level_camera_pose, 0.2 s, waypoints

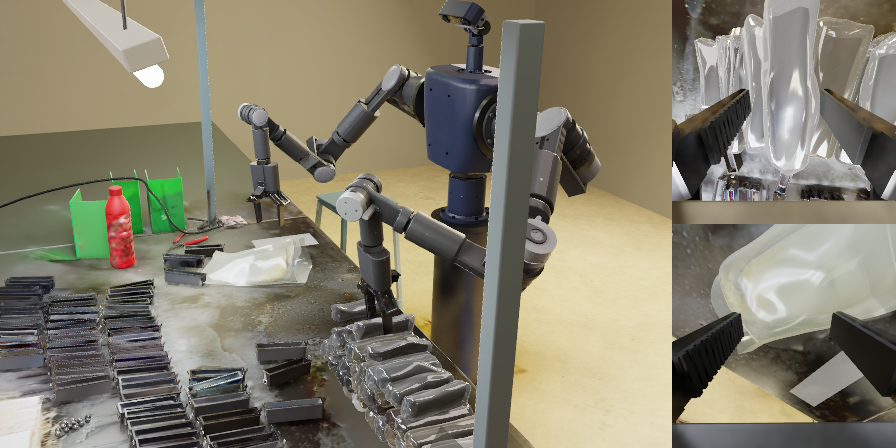R -202 785 2156, 7 100 1, -86 6 50, 74. L 96 763 1459, 10 98 17, 46 10 -88, 61. Camera 956, 0 34 94, 100 0 0
R449696789507600501414506550074 L524691615510598517546510412061

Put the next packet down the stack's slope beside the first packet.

L524691615511598517546510412055
